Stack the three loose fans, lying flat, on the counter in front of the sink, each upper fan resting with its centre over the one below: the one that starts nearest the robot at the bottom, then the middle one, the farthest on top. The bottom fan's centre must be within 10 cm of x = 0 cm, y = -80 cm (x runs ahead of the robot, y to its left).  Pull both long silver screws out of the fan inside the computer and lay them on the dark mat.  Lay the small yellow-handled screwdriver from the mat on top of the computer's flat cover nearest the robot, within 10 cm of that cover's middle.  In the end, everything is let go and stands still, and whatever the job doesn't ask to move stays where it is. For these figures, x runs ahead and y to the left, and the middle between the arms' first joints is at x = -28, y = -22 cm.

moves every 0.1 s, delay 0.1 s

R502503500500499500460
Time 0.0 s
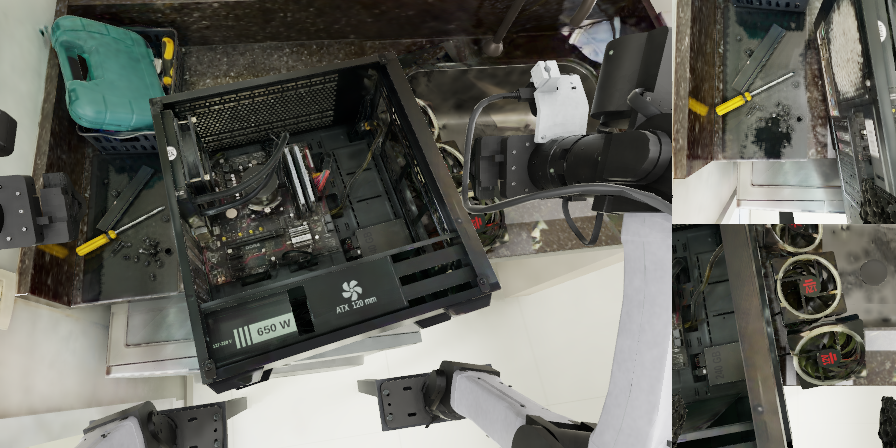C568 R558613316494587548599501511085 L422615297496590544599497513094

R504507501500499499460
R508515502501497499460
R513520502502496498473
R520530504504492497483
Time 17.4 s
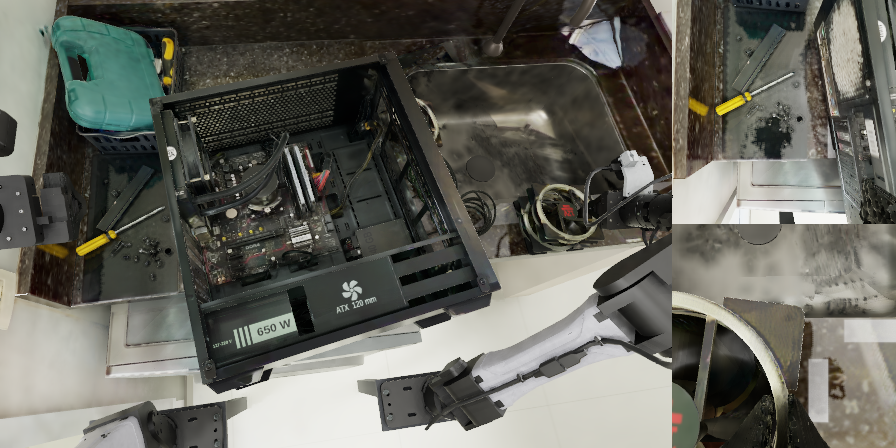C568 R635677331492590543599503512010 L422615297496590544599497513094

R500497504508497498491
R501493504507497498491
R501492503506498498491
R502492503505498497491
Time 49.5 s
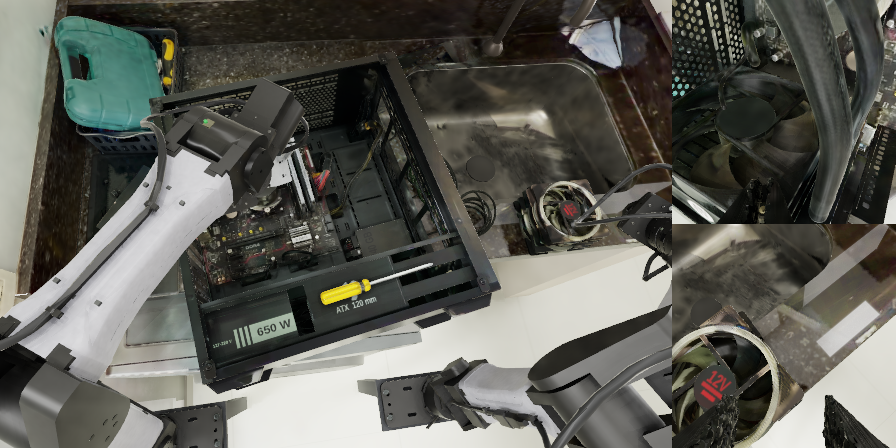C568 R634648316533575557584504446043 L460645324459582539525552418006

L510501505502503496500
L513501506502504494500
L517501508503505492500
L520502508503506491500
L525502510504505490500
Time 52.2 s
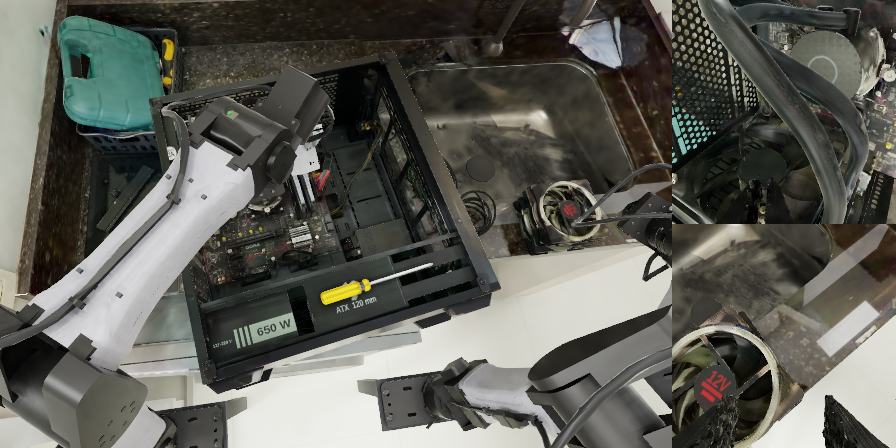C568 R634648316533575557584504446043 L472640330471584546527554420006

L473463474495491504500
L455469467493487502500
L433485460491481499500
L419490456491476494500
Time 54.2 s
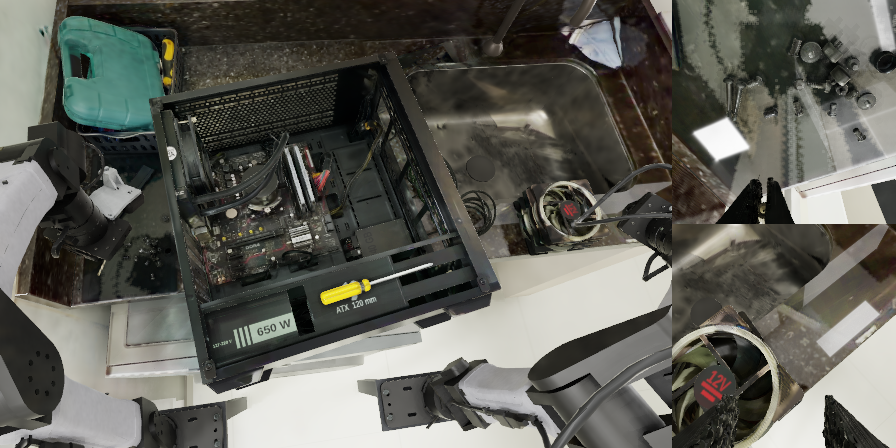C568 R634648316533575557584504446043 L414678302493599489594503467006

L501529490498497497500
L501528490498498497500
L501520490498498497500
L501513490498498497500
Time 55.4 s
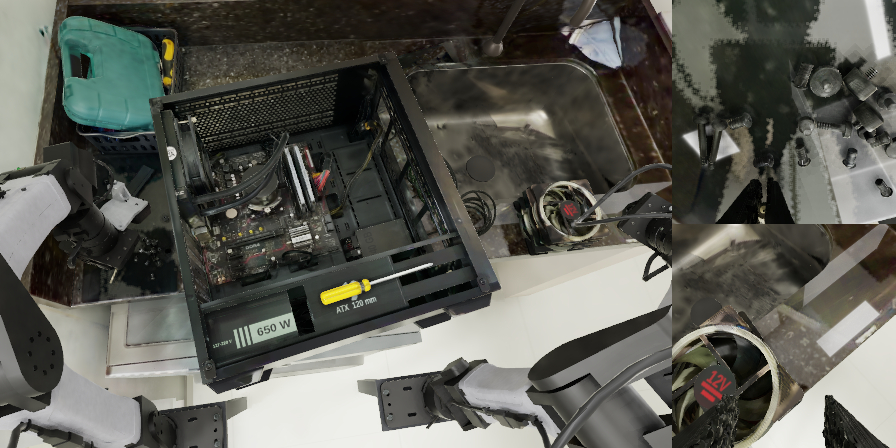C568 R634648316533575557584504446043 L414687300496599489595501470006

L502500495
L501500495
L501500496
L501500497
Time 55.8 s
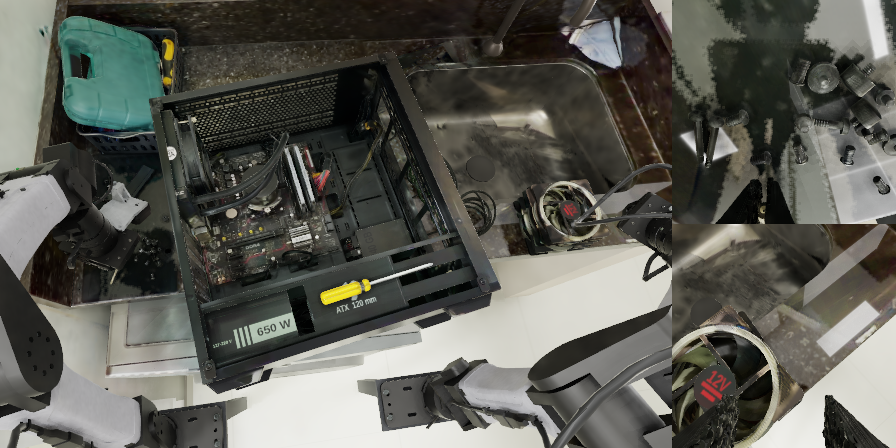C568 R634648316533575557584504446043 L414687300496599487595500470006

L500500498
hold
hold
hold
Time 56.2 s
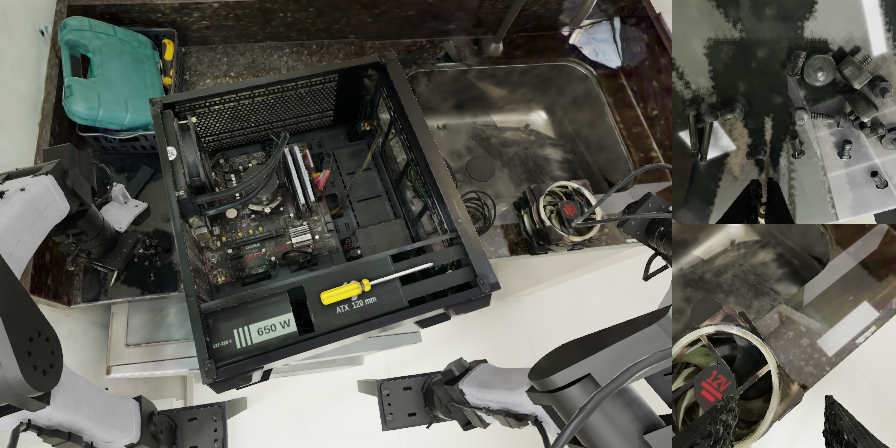C568 R634648316533575557584504446043 L415687299497599486595499470006

hold
L500502500
L500503501
L500503501
L500503501
L500502501501500501514
L500501501501500501514
L499501502502500501509
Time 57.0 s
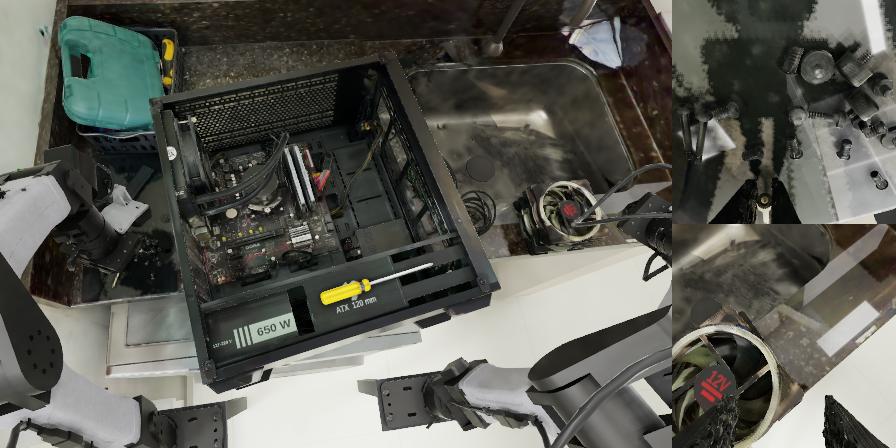C568 R634648316533575557584504446043 L415687298497599485595498470019

L499500504
L499500504
L498499506
L498491506
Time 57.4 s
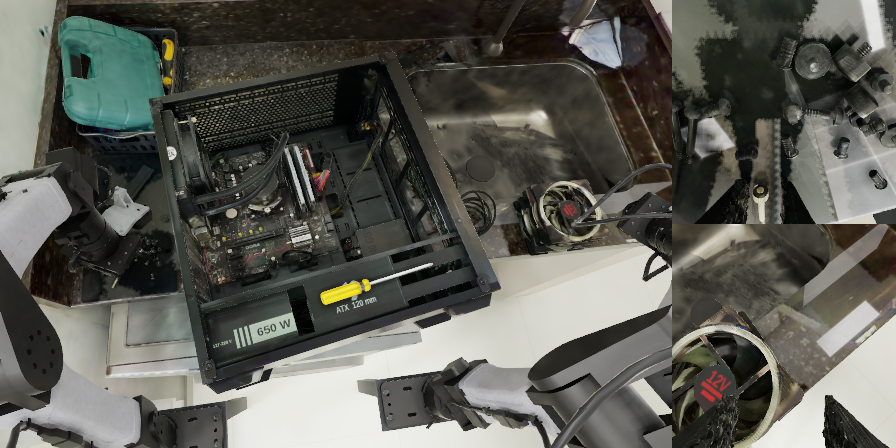C568 R634648316533575557584504446043 L415688298497599485595498470019

L499483506
L499467506
L500452507
L501435508505503504500
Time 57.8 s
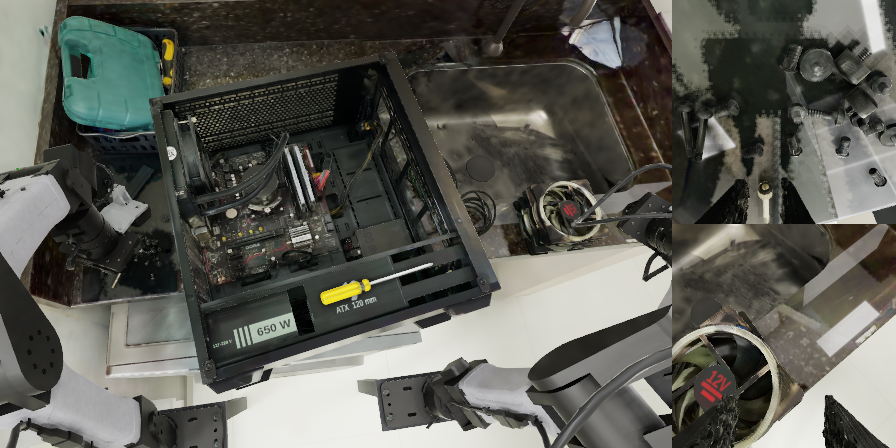C568 R634648316533575557584504446043 L414684300497599486595499470019

L503425506506506506500
L505418503507509509500
L506414502508512511500
L508414504508515514500
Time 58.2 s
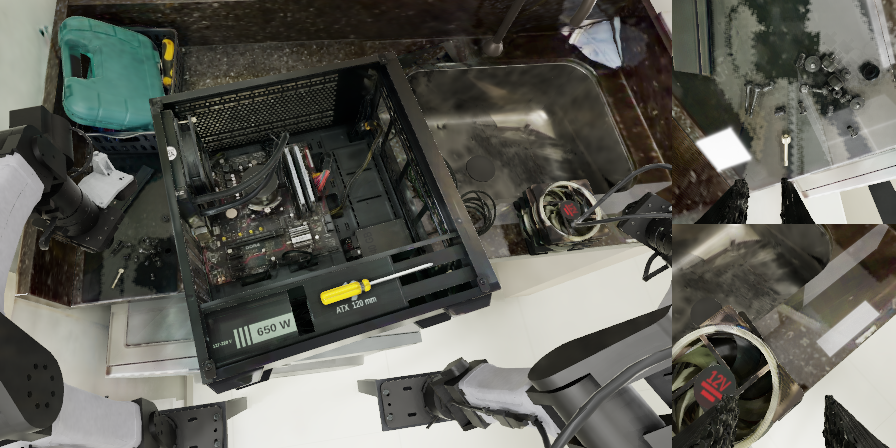C568 R634648316533575557584504446043 L415662305491600498593508465019

L509415505508517516500
L519424515508520519500
L527433522508523521500
L536449531508525522506
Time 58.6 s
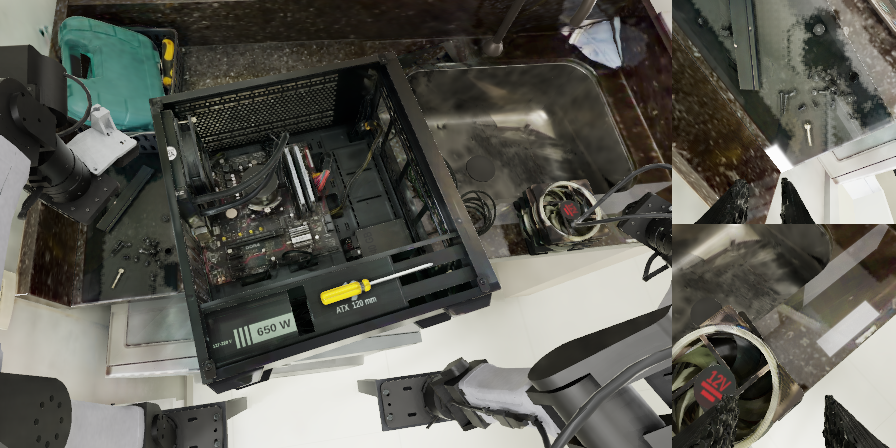C568 R634648316533575557584504446043 L423639313479597514582526448019

L540463538507525523506
L542481545506524523500
L542492550505524524500
L543494554507523523500
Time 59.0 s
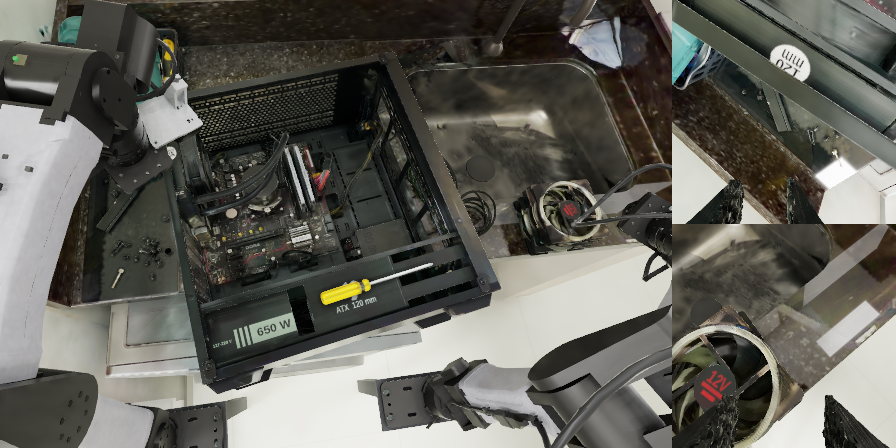C568 R634648316533575557584504446043 L440633324468591527557541428024

L544488560511524522500
L538492558513519519500
L531499552513514518500
L518505539511507514500
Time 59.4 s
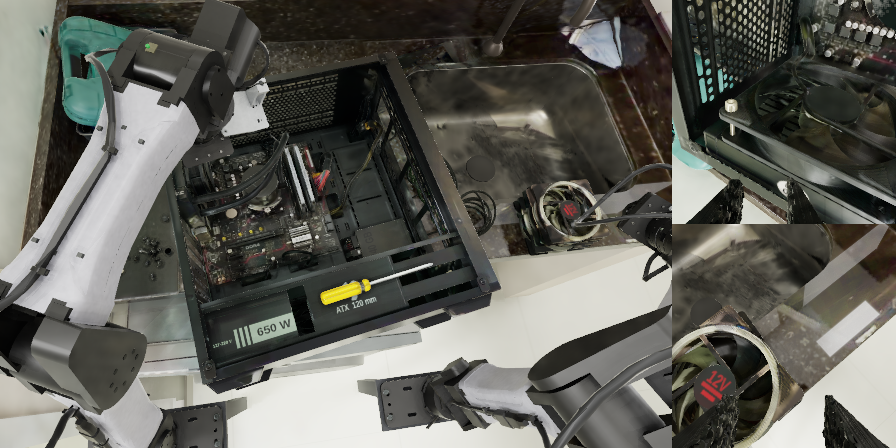C568 R634648316533575557584504446043 L455636338462584539530551419024

L510507531510502511500
L503499522509499507500
L500496516508499506500
L500496512506499505500
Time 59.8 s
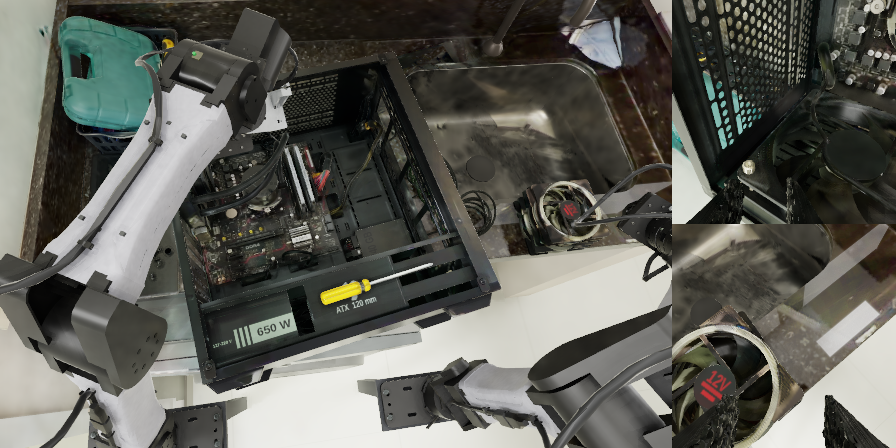C568 R634648316533575557584504446043 L458639344459580543525555421024

L500496510506499504500
L500496509505499504500
L501497508505499504500
L501497507504499503500
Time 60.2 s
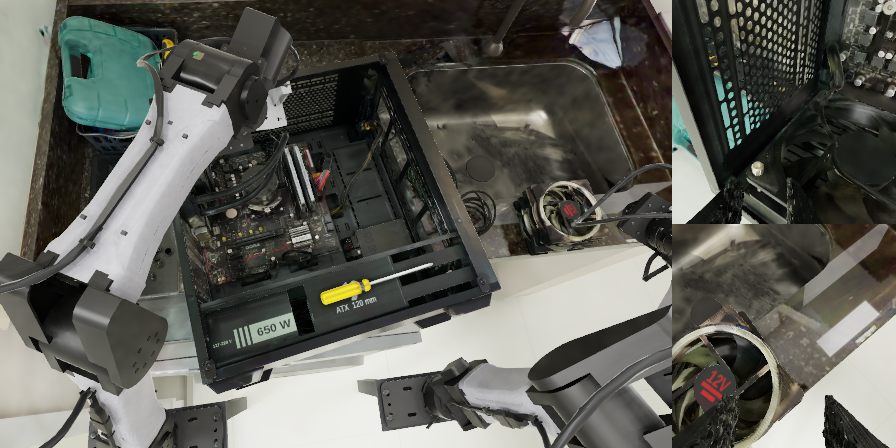C568 R634648316533575557584504446043 L458638345457578545524559423024

L501498505503500502500
L500499503
L499499501
hold
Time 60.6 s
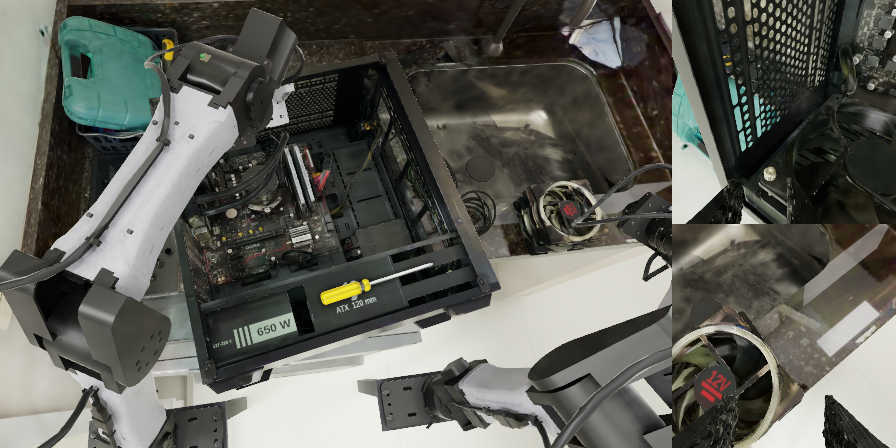C568 R634648316533575557584504446043 L458638347455576547523561424024

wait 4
L500498499
L500497499
L500497500
L495503502
L489508505
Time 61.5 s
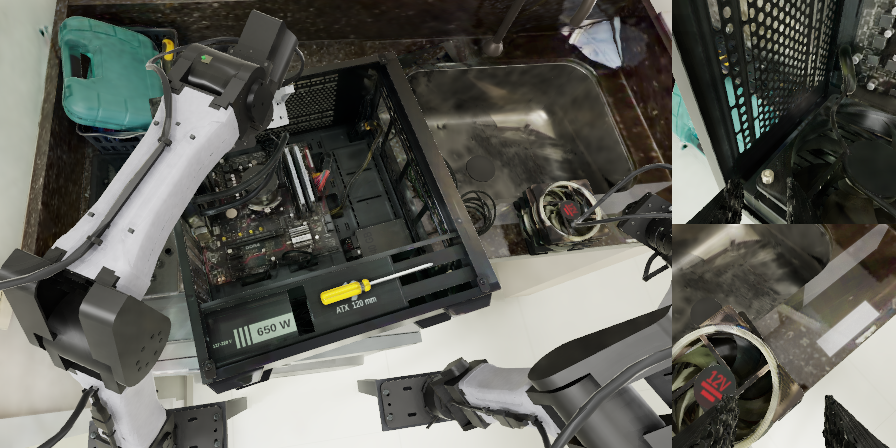C568 R634648316533575557584504446043 L458639347455576547522560423024

L487511506
L485508508
L485504509502499497500
L486503509503500497500
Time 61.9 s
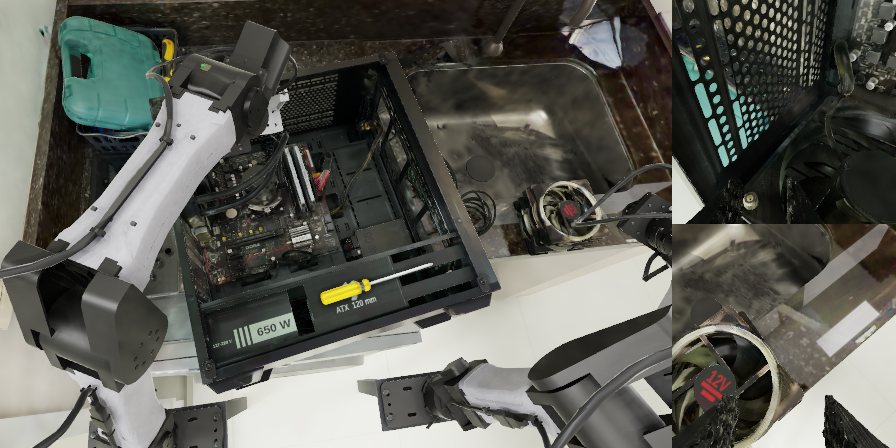C568 R634648316533575557584504446043 L454644348454576545521559422024

L492500506503500497500
L497498504502501497500
L497494501502500497500
L497493501502500497500
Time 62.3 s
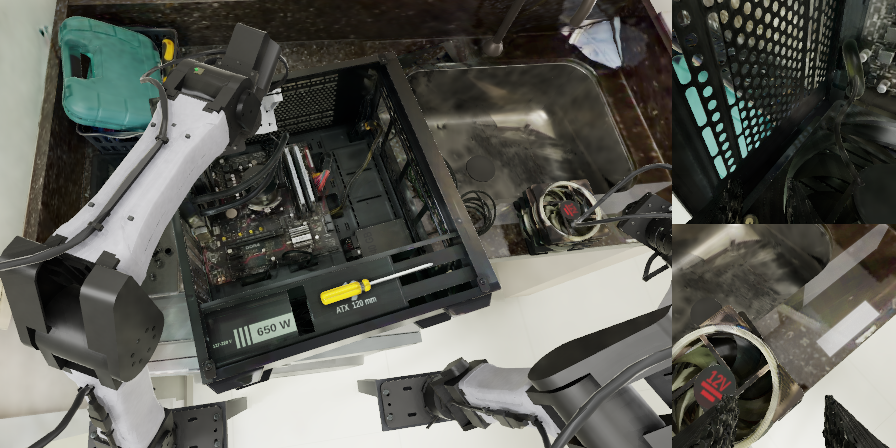C568 R634648316533575557584504446043 L453646349454576546521560423024

L497493501502499497500
L497493500502499497500
L497493500501500497500
L497493499
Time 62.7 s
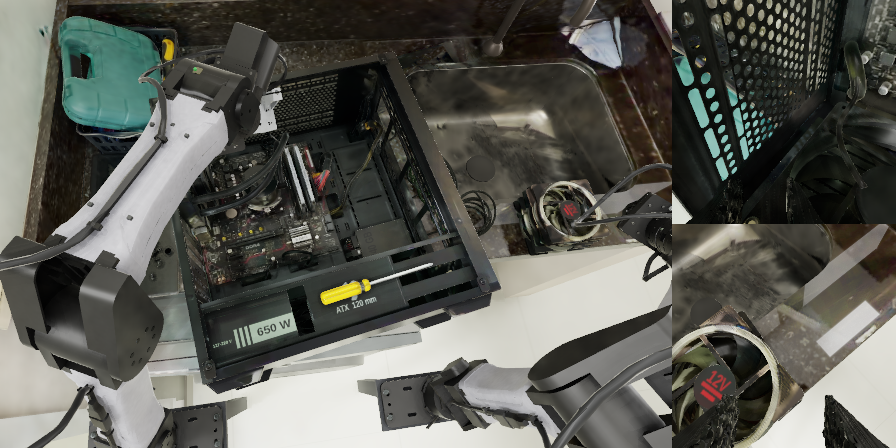C568 R634648316533575557584504446043 L453646350455577546522559423024

L497493499
L497493499
L497495499
L497497499
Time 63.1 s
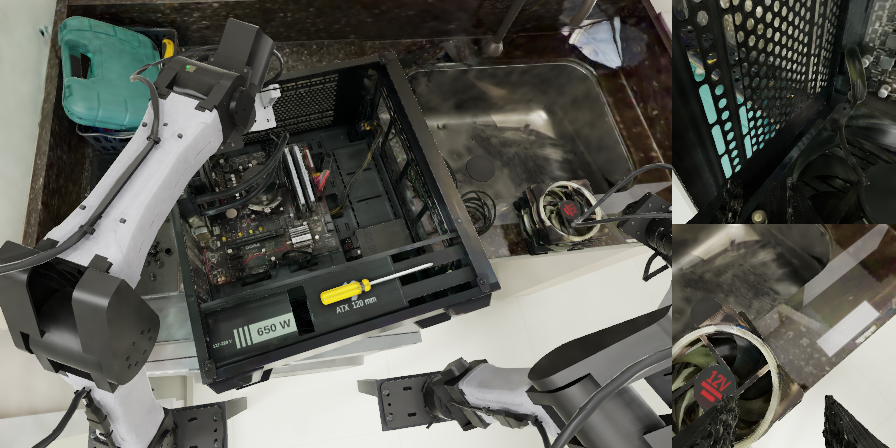C568 R634648316533575557584504446043 L453645350457577547523560423024

L497498499
L498499499
L498499499
L498498499
L498499499
L498498499
L498498500
L498498500
L498498500
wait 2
L499499500500499501495
L499500500500499501495
L499501499500499500494
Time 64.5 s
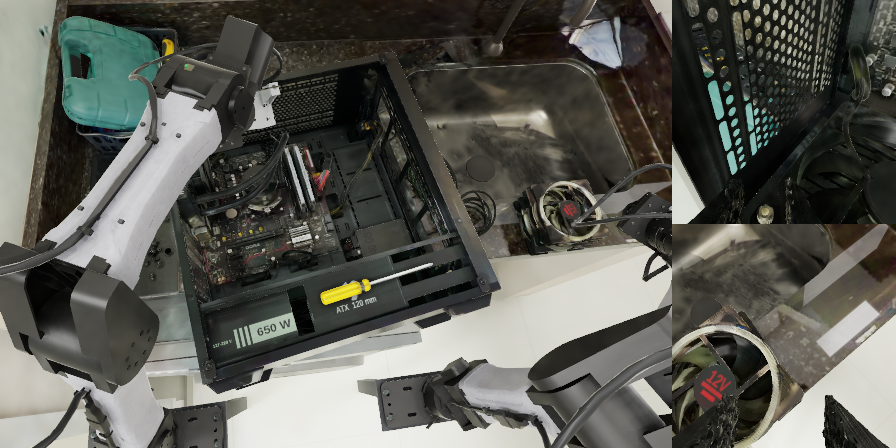C568 R634648316533575557584504446043 L452643350457576548523561424020

L500503499500500500494
L500503499499500500494
L500503499499500500494
L500503499499500500495
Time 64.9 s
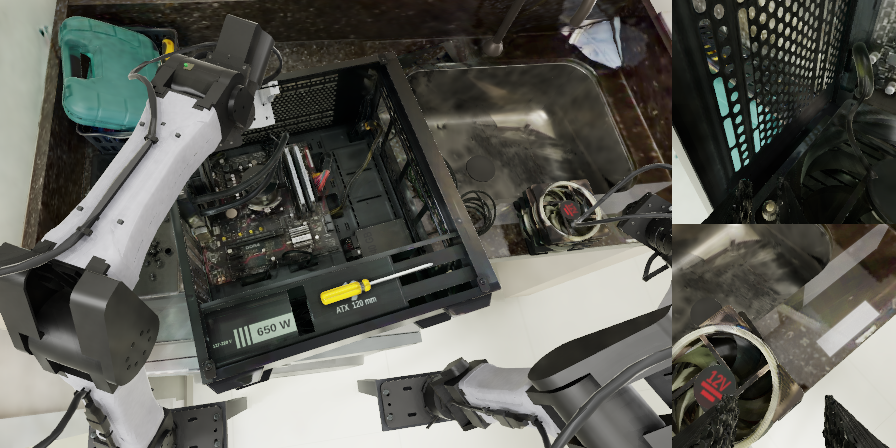C568 R634648316533575557584504446043 L452643350456576548523561424013

L500503499499500500495
L500502500500500500495
L500502500500500500495
L499502500500500501495
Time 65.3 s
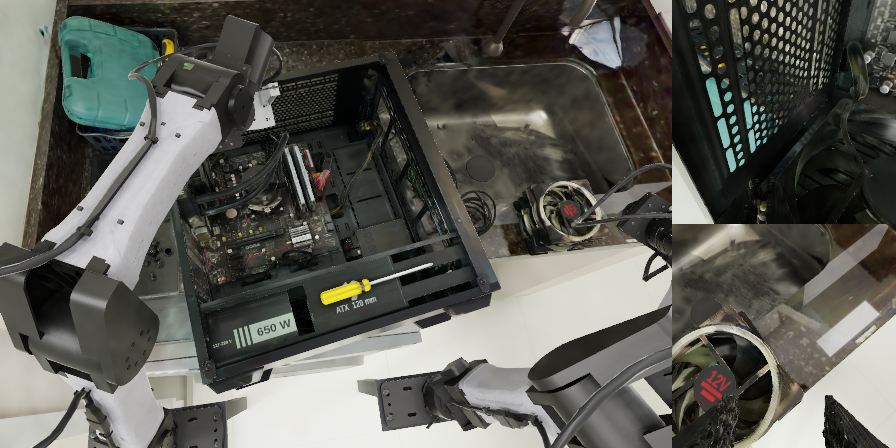C568 R634648316533575557584504446043 L453644349457577547523560423006

L499502500500499501495
L499502500500499501495
L503502502501501499507
L506502503501502497500
L510503505502503496500
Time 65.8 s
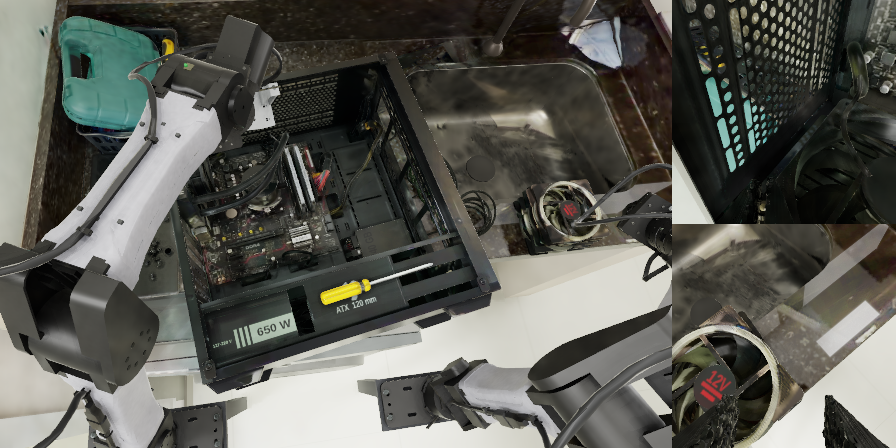C568 R634648316533575557584504446043 L453644349457577547523560423006

L513503507502504495500
L517503508502505493500
L520503510503507492500
L525503511503507491500
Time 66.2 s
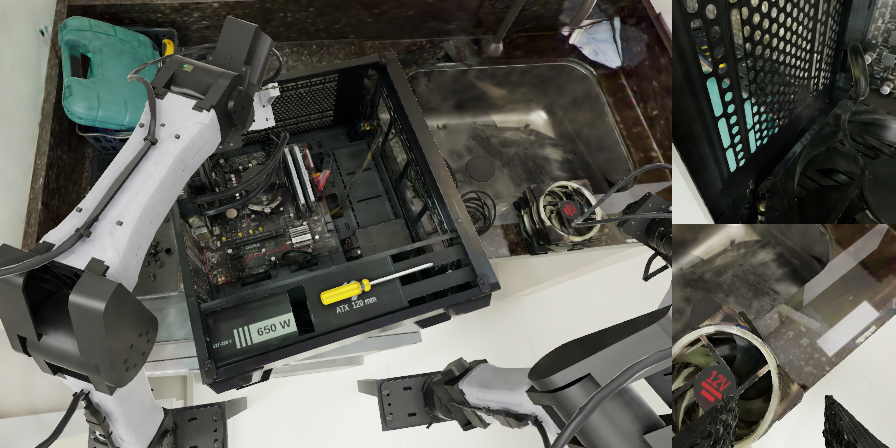C568 R634648316533575557584504446043 L453644349457577548523560423006

L531503513503507491500
L537503515503507491500
L543502517503506491500
L540502517503506491500
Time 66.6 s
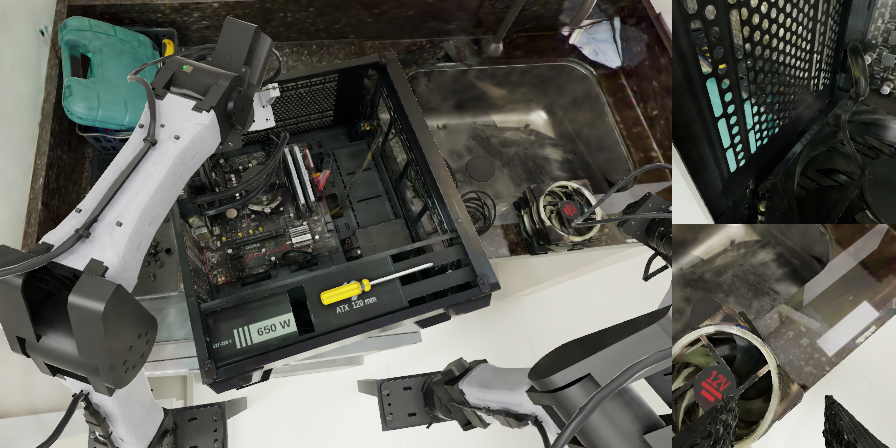C568 R634648316533575557584504446043 L453644349457577547523560423006

L540502517504506491500
L539502517505506490500
L539502517505507490500
L539502517505507490500
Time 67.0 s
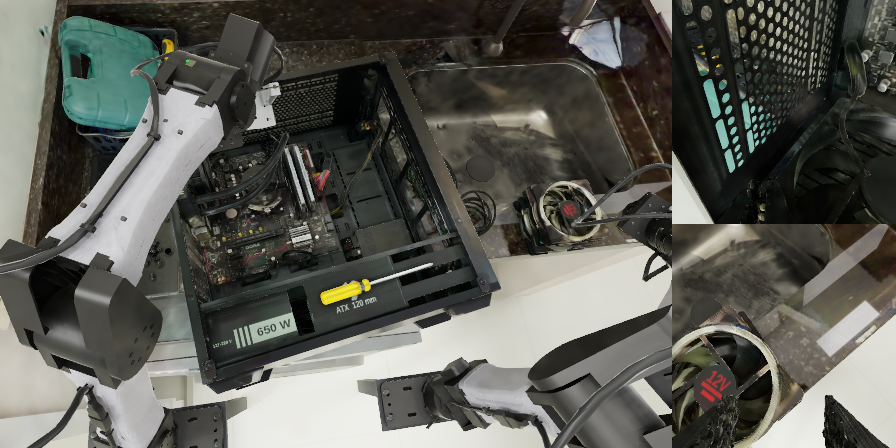C568 R634648316533575557584504446043 L453644349456578545523558422006

L539502517506507490500
L537502517506506490500
L532502515505506491500
L507505508501501495500
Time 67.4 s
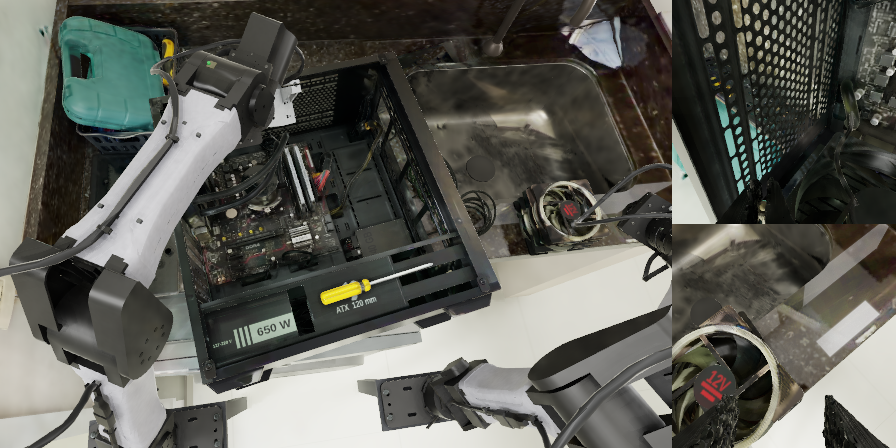C568 R634648316533575557584504446043 L467642353467577555520562425006

L488510501497497499500
L484510497496496501500
L488508495496497501500
L495506494497499501500
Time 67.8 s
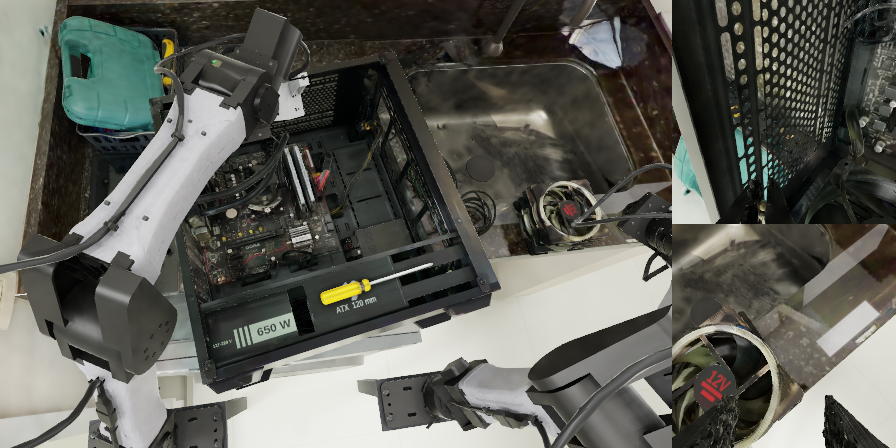C568 R634648316533575557584504446043 L464643355467577554524562425006

L498505493497500502500
L498505494497500502500
L498505494497500502500
L498503495497500501500
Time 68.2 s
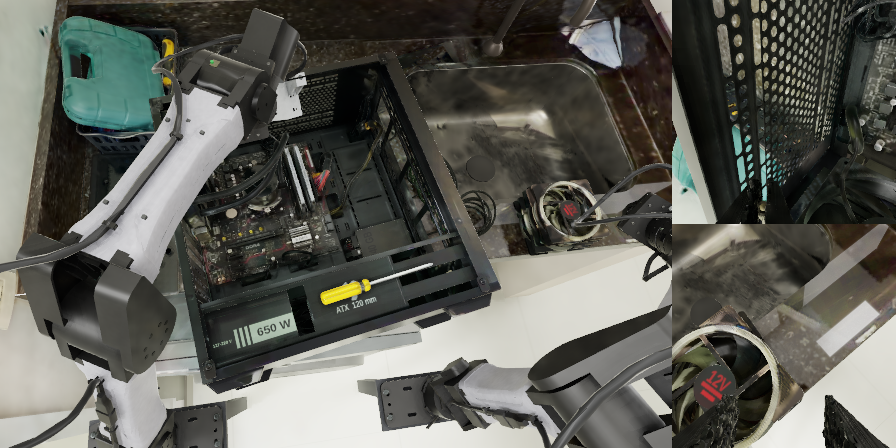C568 R634648316533575557584504446043 L464644355467578553524561425006

L498502495
L499501497
hold
hold
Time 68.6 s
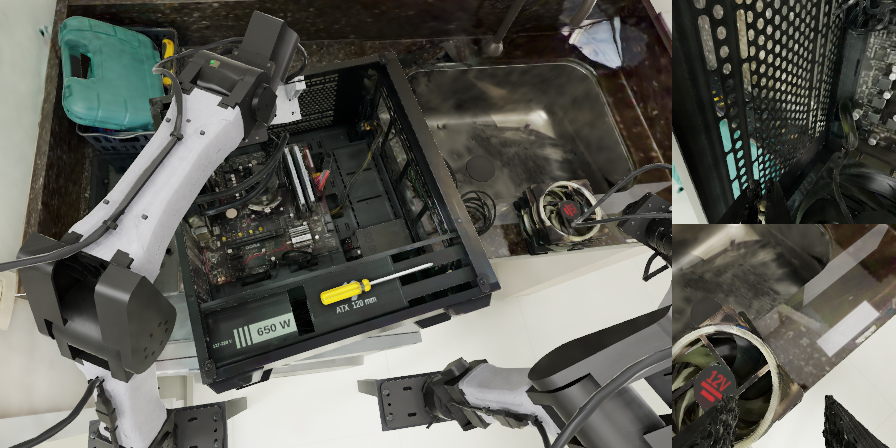C568 R634648316533575557584504446043 L464644354466579552523560424006

hold
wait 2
L500491499499500500500
L500483497498500501500
L497466492496498501500
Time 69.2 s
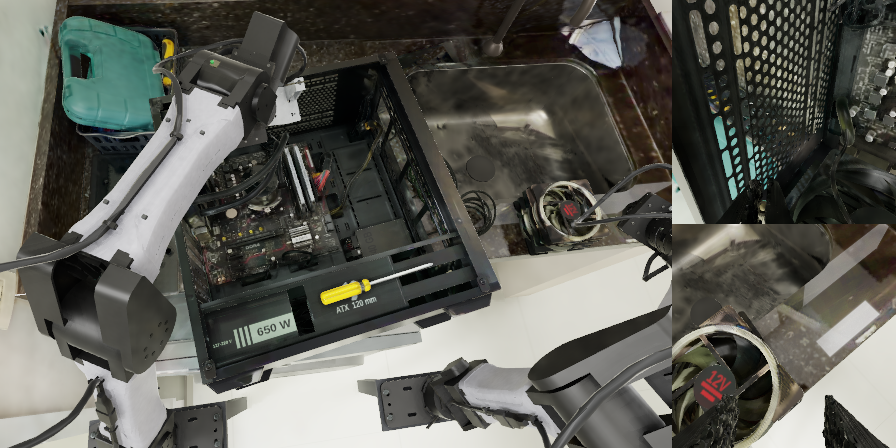C568 R634648316533575557584504446043 L463644353466580550523559422006

L495453488494497500500
L479457473492492499500
L463469458489488497500
L443490444486483496500
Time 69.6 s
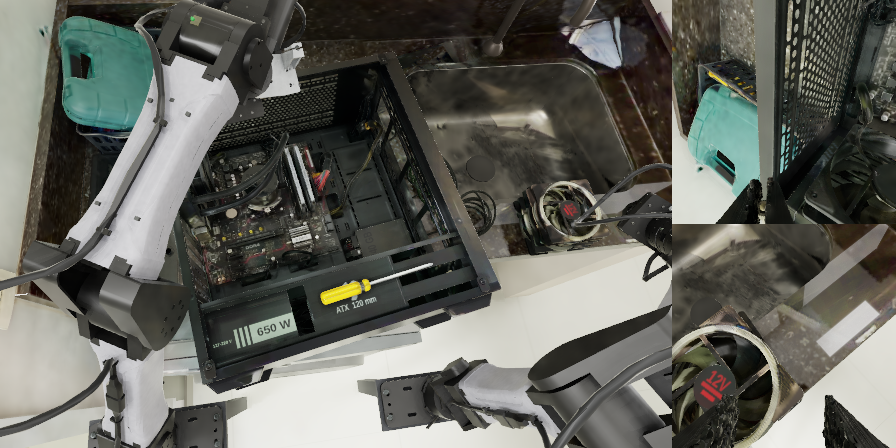C568 R634648316533575557584504446043 L461630351465581547528557423006

L433491440490480493500
L431484438496478491500
L434478441501478490500
L439485446503478489500
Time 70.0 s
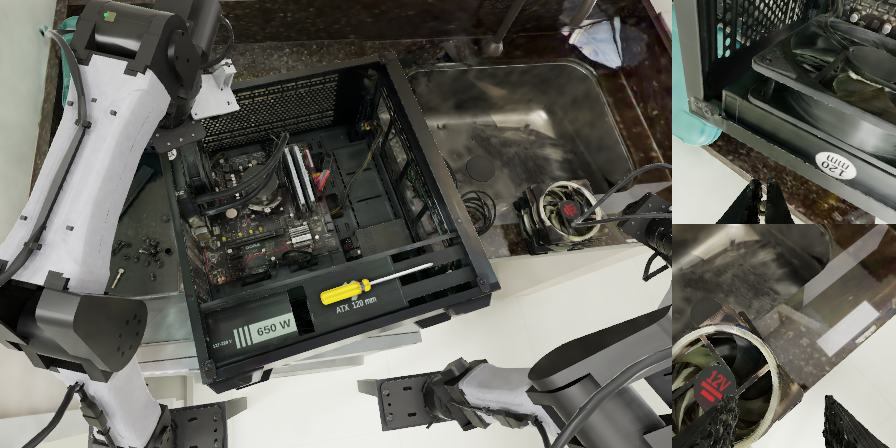C568 R634648316533575557584504446043 L434631331460588525553544427006

L443497447501478489500
L450516451500478489500
L457527456500478489500
L469542464501479490500
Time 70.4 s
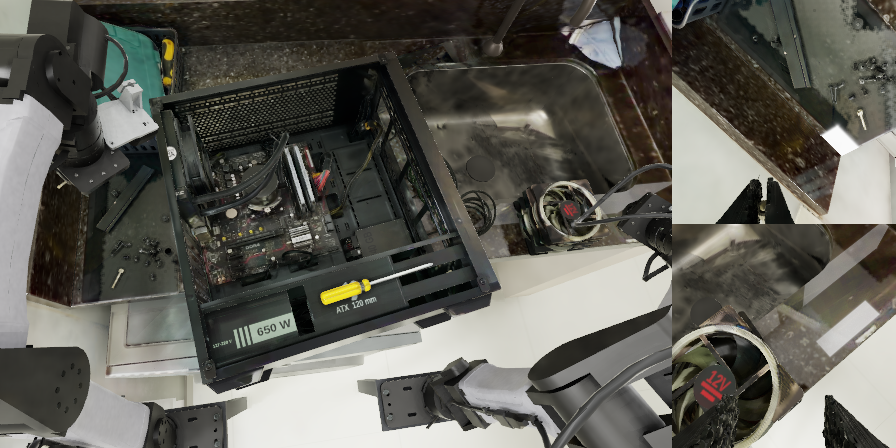C568 R634648316533575557584504446043 L416637314463593508572534439006

L478550473503480491500
L487557481505482493500
L491560488506482494500
L493555494508483495500
